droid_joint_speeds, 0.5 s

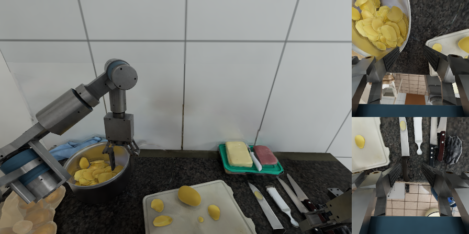R joints 158 -50 -100 -125 95 149 67, 289 -388 140, 26 0 -97, 0 -100 1, 52. L joints -161 -96 141 -70 -54 124 -58, 488 192 171, -6 9 -99, -4 -100 -9, 59. Torso joints 62. Base. Camera 43 4 641, 87 -2 -50, -2 -100 0

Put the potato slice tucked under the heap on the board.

[0.00, 0.00, 0.00, 0.00, 0.00, 0.00, 0.00, 0.42, -0.10, 0.03, -0.12, 0.09, 0.19, 0.09, 0.30, 0.42, 0.000, 0.000, 0.000, 0.000]
